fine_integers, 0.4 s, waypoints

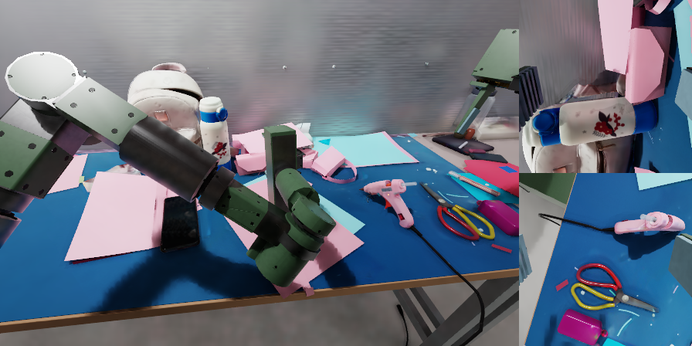R 477 -386 231, -15 31 -94, 91 42 0, 86. L 595 -20 132, 96 14 -25, -25 -7 -97, 86. Base. Head 0 34. Camera 137 1 394, 82 0 -57, 0 -100 0
47678,-38606,23055,-15249,-23920,-2632,8600,59493,-1989,13195,-14991,12493,-9995,8600,0,0,0,0,5985

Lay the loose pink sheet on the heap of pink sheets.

47672,-38585,23047,-15238,-23922,-2633,8600,66010,-6895,10601,-13547,12671,-10045,8600,0,1,-7,-2,5982
